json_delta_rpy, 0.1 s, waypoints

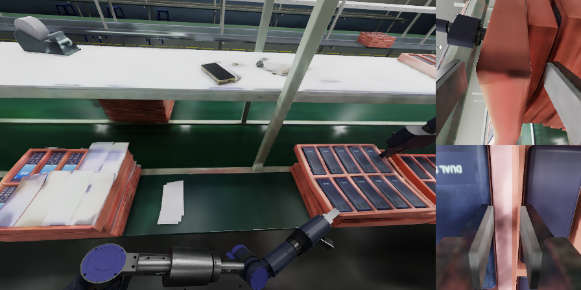R 604 -752 239, 11 0 -99, 1 -100 0, 18. L 362 -367 226, 45 -89 -3, -9 -1 -100, 53. Camera 203 37 754, 67 -8 -74, -6 -100 5

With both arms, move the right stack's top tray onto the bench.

{"right": {"position": {"x": 0.0, "y": -0.5, "z": -1.0}, "rotation": {"roll": -0.1, "pitch": 0.0, "yaw": 0.2}, "grip": 0.10}, "left": {"position": {"x": 1.7, "y": -2.8, "z": -0.2}, "rotation": {"roll": 0.1, "pitch": 0.3, "yaw": -0.5}, "grip": 0.58}}
